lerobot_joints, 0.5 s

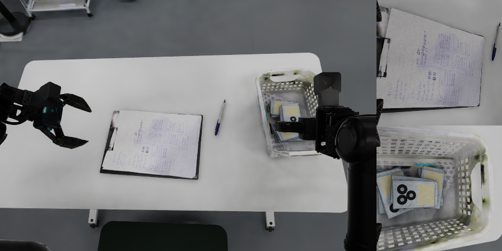R joints -14 -50 -15 -103 -60 89 -7, 464 -474 129, 48 1 -88, 2 -100 0, 94. L joints -36 49 -38 -112 4 44 -70, 448 137 135, 7 -56 -83, -100 -8 -3, 94. Camera 133 -214 858, 41 8 -91, 3 -100 -7
{"right_j1.pos": -13.6, "right_j2.pos": -50.4, "right_j3.pos": -15.1, "right_j4.pos": -103.1, "right_j5.pos": -59.7, "right_j6.pos": 89.2, "right_j7.pos": -7.2, "right_grip.pos": 100, "left_j1.pos": -35.8, "left_j2.pos": 49.5, "left_j3.pos": -38.1, "left_j4.pos": -112.0, "left_j5.pos": 3.9, "left_j6.pos": 43.8, "left_j7.pos": -70.0, "left_grip.pos": 100}

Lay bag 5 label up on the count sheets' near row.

{"right_j1.pos": -18.5, "right_j2.pos": -56.2, "right_j3.pos": -7.5, "right_j4.pos": -95.7, "right_j5.pos": -68.5, "right_j6.pos": 87.3, "right_j7.pos": -12.3, "right_grip.pos": 100, "left_j1.pos": -42.1, "left_j2.pos": 47.3, "left_j3.pos": -43.3, "left_j4.pos": -108.1, "left_j5.pos": 1.1, "left_j6.pos": 42.6, "left_j7.pos": -75.8, "left_grip.pos": 100}
